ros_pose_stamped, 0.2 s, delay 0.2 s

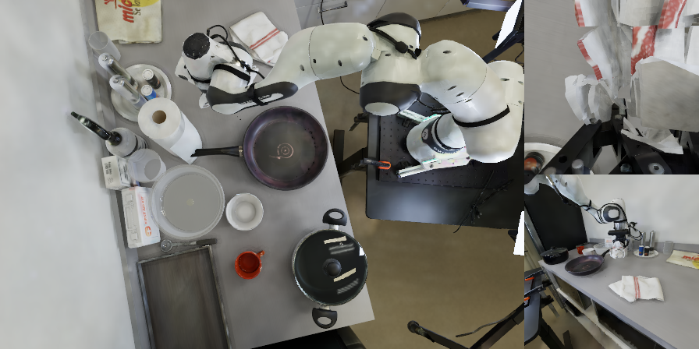R 755 -97 111, 2 0 -100, -52 86 -1, 42. Camera 554 298 1185, 1 -13 -99, -100 -8 0
pose: {position: {x: 0.7554, y: -0.0974, z: 0.1114}, orientation: {x: -0.267, y: 0.963, z: -0.003, w: 0.011}}
gripper: {position: 0.0422}

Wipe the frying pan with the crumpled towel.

pose: {position: {x: 0.7379, y: -0.0947, z: 0.1525}, orientation: {x: -0.264, y: 0.965, z: -0.001, w: -0.001}}
gripper: {position: 0.0024}
